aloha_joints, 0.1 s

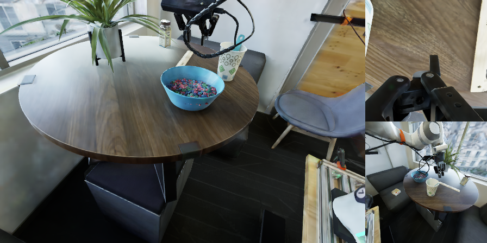R joints 6 25 -4 -72 -22 99 84, 698 -69 108, 4 -37 -93, 99 16 -3, 47. Camera 419 516 303, 33 -67 -67, -85 -52 10
[0.097, 0.428, -0.076, -1.265, -0.377, 1.728, 1.464, 0.53]

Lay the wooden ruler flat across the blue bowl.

[0.028, 0.527, -0.049, -1.153, -0.262, 1.735, 1.356, 0.53]
